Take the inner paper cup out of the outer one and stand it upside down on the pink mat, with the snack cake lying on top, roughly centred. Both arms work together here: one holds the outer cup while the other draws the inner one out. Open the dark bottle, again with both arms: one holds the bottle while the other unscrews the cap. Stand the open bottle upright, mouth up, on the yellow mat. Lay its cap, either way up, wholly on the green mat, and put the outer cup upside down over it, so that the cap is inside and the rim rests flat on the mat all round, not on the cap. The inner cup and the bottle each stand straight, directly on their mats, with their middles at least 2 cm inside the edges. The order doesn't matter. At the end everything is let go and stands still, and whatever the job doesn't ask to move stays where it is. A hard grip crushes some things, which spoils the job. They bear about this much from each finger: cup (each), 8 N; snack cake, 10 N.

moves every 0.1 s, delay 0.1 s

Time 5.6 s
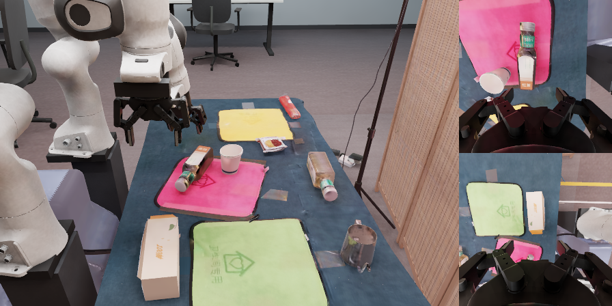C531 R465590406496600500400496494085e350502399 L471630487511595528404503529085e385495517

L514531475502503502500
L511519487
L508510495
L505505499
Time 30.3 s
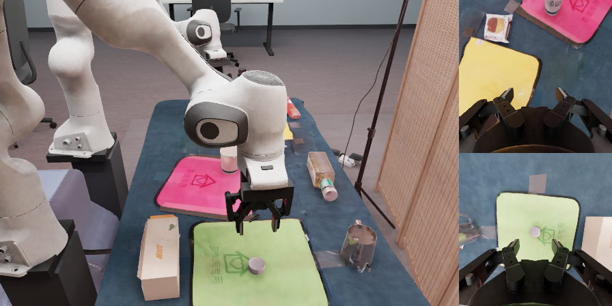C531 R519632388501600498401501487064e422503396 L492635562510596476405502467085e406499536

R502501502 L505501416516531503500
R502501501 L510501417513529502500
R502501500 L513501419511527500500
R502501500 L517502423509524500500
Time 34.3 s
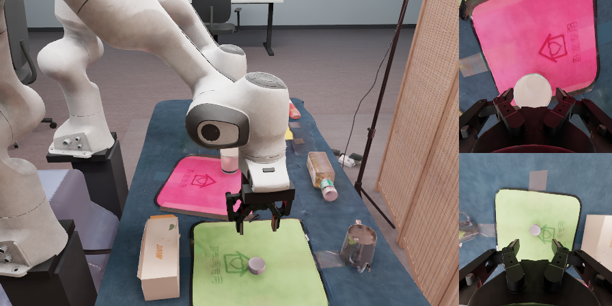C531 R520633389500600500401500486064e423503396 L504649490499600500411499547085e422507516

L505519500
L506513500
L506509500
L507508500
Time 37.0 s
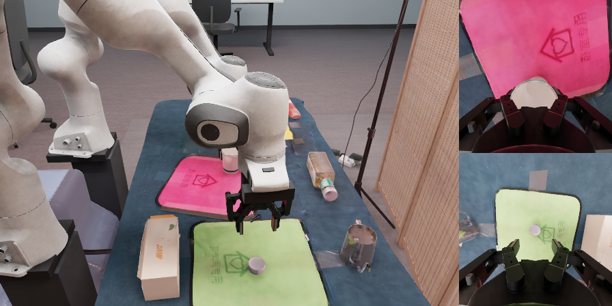C531 R520633389500600500401500486064e423503396 L507653490500600500413500549067e426510516

R501496502499499500516 L500442494489501501500
R502492505498498500516 L500438490482502501500
R504479512495495499515 L502441487475503501500
R506468518492492499500 L504445485471504502500
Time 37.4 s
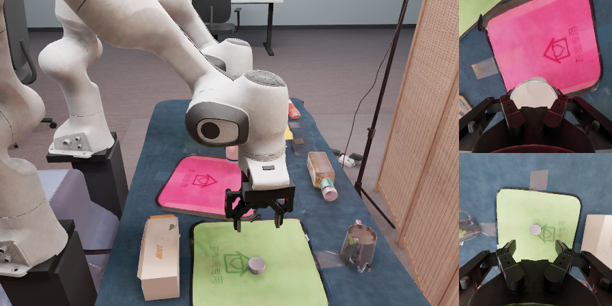C531 R520632390501600499401501485078e422503397 L509640488500599489414505550067e421506518

R509450528489489498500 L507447483467505502500
R510437536486486498500 L510448479464506502500
R513427541483485497500 L512448477462506501500
R514422543481485496500 L514447475461506500500
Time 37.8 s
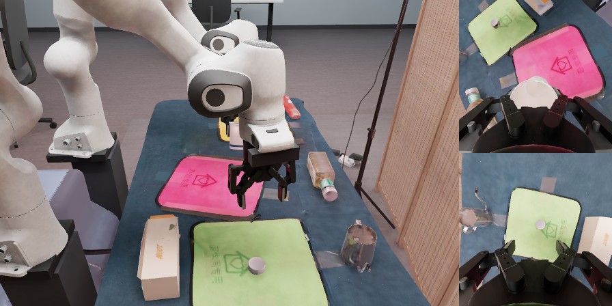C531 R523619398506599489404503472080e415500401 L512626484496590456416521550067e418504524

R516421543480485494500 L516447474460505499500
R517423542479486493500 L518449473459504498500
R518424540478487491500 L520453473460504498500
R518425539478488491500 L520456474461503498500
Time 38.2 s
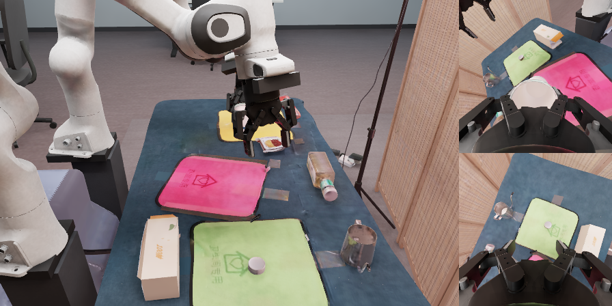C531 R527594413518594472411503455080e406497406 L516611478494566425419540542067e420505530

R519425540477488489500 L521455473460503498500
R520424540477489487500 L522452473459503498500
R521424541476490485500 L522450474458503498500
R521424541476491484500 L523448475458502497500
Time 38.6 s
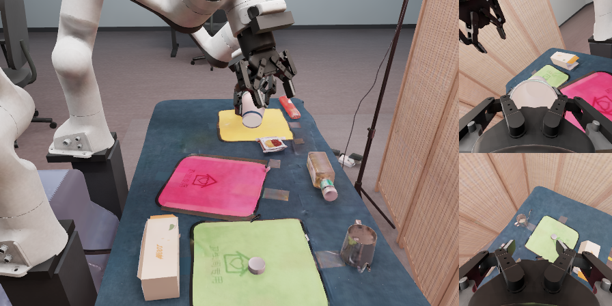C531 R531571427535582455419503441080e401496409 L521599472493533406420555525067e427511536

R521424541476492483500 L523447477457501497500
R521423541476493481500 L523446478457500497500
R522425541477494480500 L522447479458499497500
R524429542478495480500 L522447481459498497500
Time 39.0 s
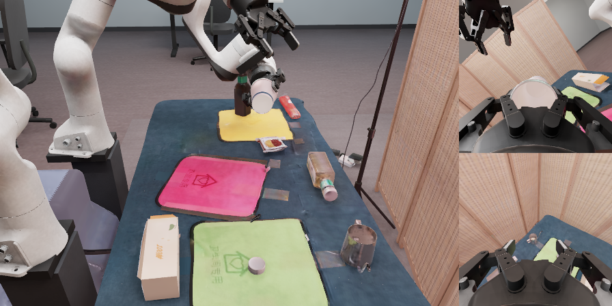C531 R535547440556559443428501431080e399496412 L527586465493493401422562501067e436520542

R524441537481496482500 L522446482458497498500
R524451532484497484500 L521444483457497498500
R522468522489499488500 L521443485457496497500
R519479514493501491500 L522443486456496497500
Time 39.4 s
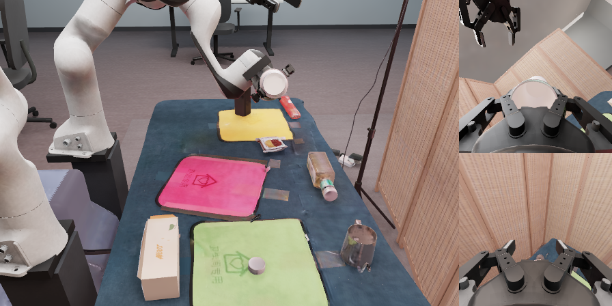C531 R538528451571534438435500424080e401496414 L533573459495455411423559474067e444530545

R516489507496503495500 L522442488456495498500
R513495503499504497500 L523443489456495498500
R511497501500504498500 L522446488457494499500
R510498501500503498500 L521448488458494500500
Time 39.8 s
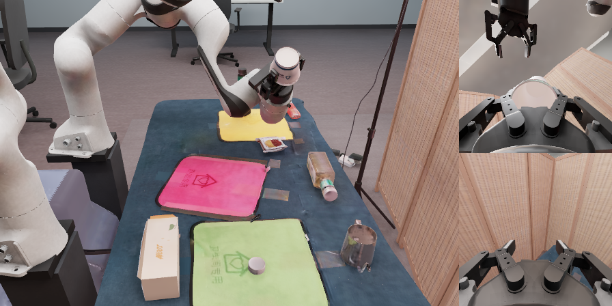C531 R540524454573528438435499424080e403497415 L539558455499423436426544449067e452543544

R510498501500503498500 L521449488459494500500
R509499501500503498500 L521449490459493501500
R509500501500503499500 L519453493463494500500
R508501501 L517458496466494500500
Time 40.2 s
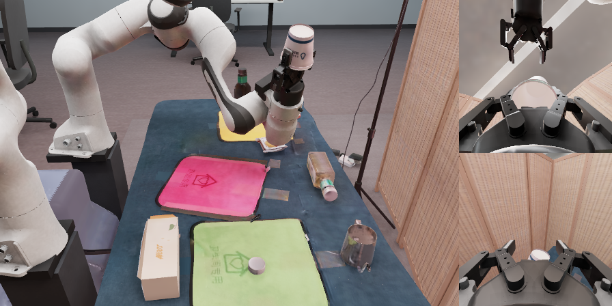C531 R541523454572527436434500425080e405497416 L545544448504404473430517431067e458557535

R505500500 L513468500474495500500
R503499499 L510475504480496499500
R500498498 L506482507487498499500
R498498498 L504484509491499499500
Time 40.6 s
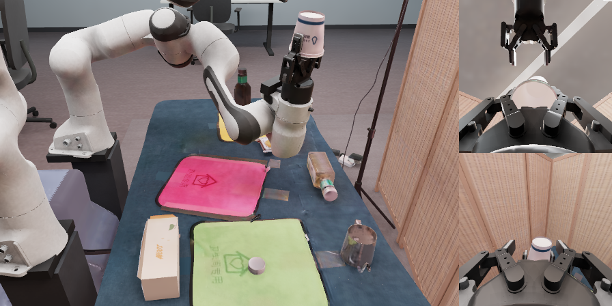C531 R543524454571527436433500426080e407498417 L547539446506401490433504426067e460564527

R497499499 L502485509493499499500
R497499499 L500484507494500499500
R497499499 L499484506494500499500
R497499498 L499484505495500499500
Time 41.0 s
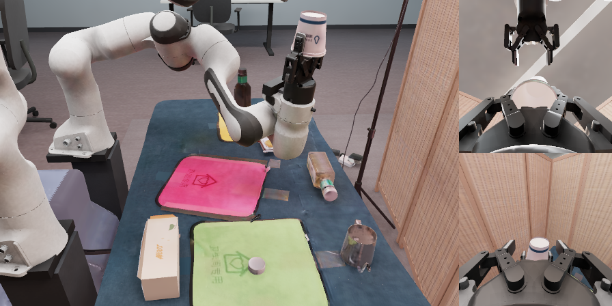C531 R543524455571527436433500426080e407498417 L548539447505400492434502425067e460566526

R497499498 L499486503496501499500
R497499498 L499491501
R497499498 L500496500
R497500498
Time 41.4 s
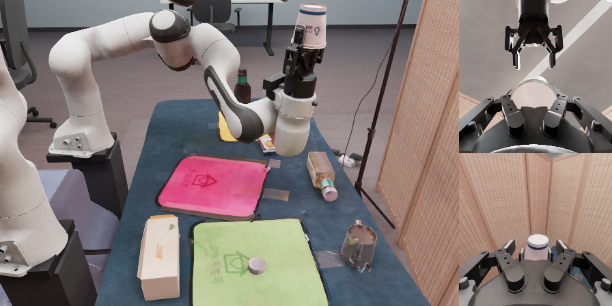C531 R543524455572527436433500426080e407498417 L548535448505400497434499425067e460565525

R497500498
R497501498
R498501499
hold
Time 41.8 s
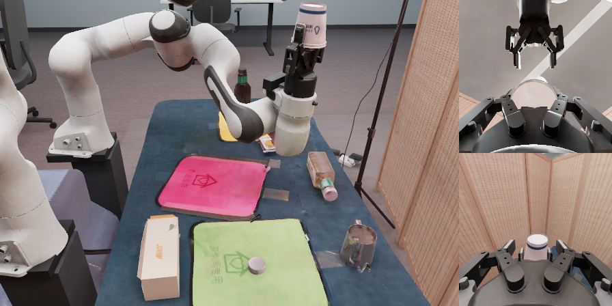C531 R542523454572527436433500426080e407498417 L548535448505400497434499425067e460565525

hold
hold
hold
hold
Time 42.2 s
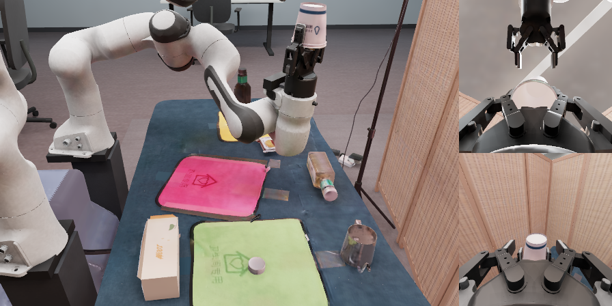C531 R542524454572527435433500426080e406498417 L548535448504400497433499426067e460565525

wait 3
R502501499
R503501497502500500500
R507503493503500499500
R510505489505500498500
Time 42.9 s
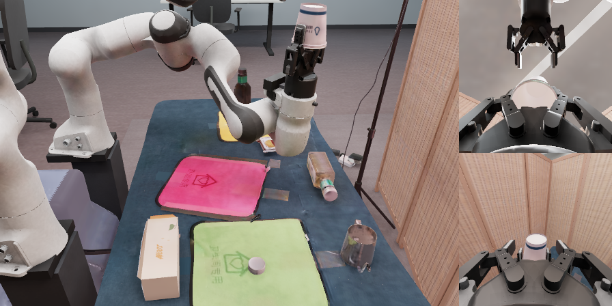C531 R542524454571527435433500426080e406498416 L548536448504400496433500426067e460566525

R516508483506500497500
R519510479507500496500
R522512477506500497500
R524512477505500497500
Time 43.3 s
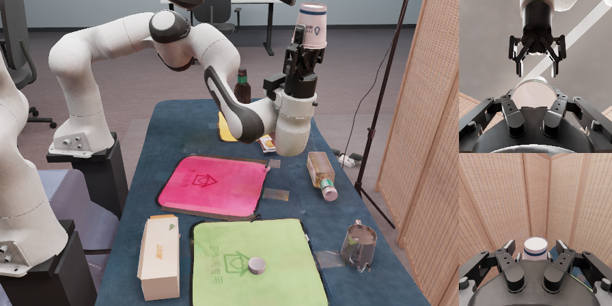C531 R547525448572528436433504426080e407498415 L548536448504400496433500426067e460566525

R522511481503500497500
R521510485502499498500
R517509492
R515508497
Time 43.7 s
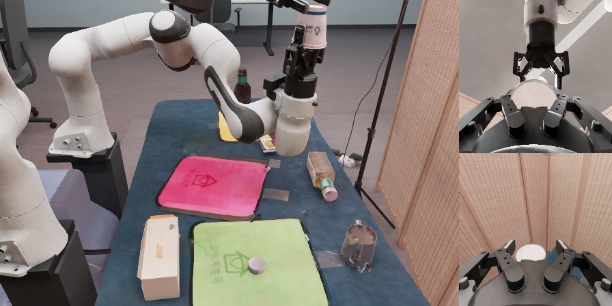C531 R552527441572529437433506426080e408498414 L548536448504400496433500426067e460566525

R512506501
R511505503
R510505504
R509505504
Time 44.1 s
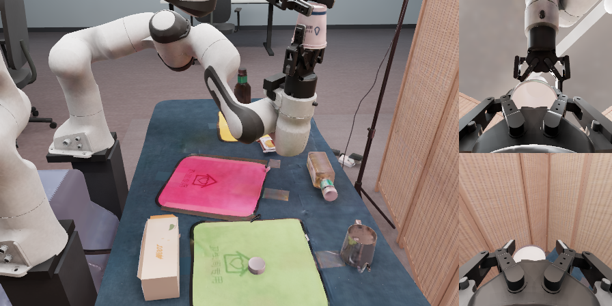C531 R553528440572529437433506426080e409498414 L548536448504400496433500426067e460566525

R509505504
R509505504
R509504503
R507502502
R505500502
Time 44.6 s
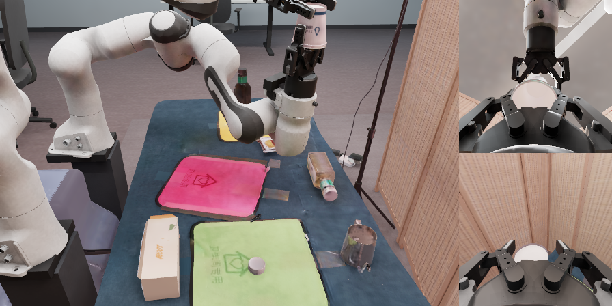C531 R555530440573529438433507426080e410498414 L548536448504400496433500426067e460566525

R503497502
R501496502
R500497502
R499499502
